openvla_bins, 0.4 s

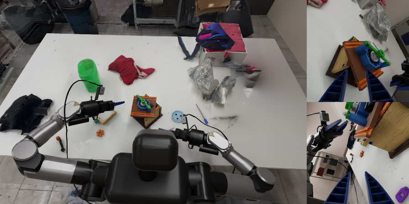R 45 163 989, -94 -19 29, 25 21 95, 26. L -191 7 1020, 77 -17 61, 61 -7 -79, 32. Camera 1051, 0 -55 -83

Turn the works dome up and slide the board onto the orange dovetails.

123 134 129 145 137 118 69 123 137 133 113 152 103 82
